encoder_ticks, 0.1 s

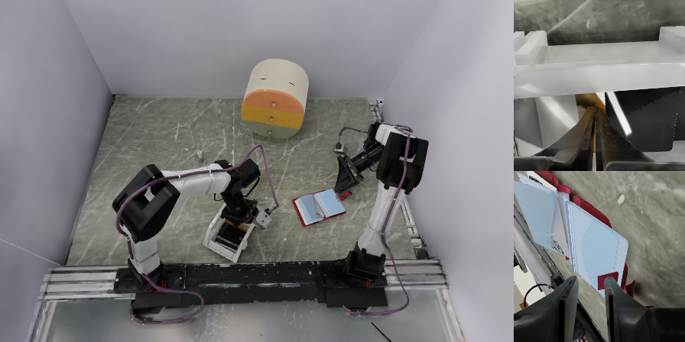R joints -17 134 94 -88 -39 -50, 289 -303 37, -27 74 -61, 21 -58 -79, 23. L joints -48 105 65 -50 26 70, 168 46 27, -33 -31 -89, -86 50 14, 0. Camera -175 35 938, 51 -5 -86, -3 -100 4
1859,3575,3118,1051,1602,1478,23,1498,3241,2793,1478,2349,2845,0

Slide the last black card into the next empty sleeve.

1859,3575,3118,1051,1602,1478,24,1498,3240,2792,1479,2349,2844,0
